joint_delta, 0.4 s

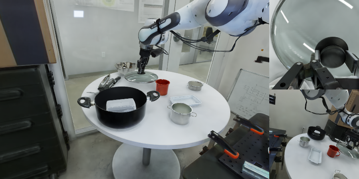R joints -13 68 18 -51 -14 126 -25, 826 -41 103, 14 7 -99, -43 90 0, 44. Camera 39 552 446, 74 -50 -45, -56 -83 2

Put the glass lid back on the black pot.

R483341521366504474532460
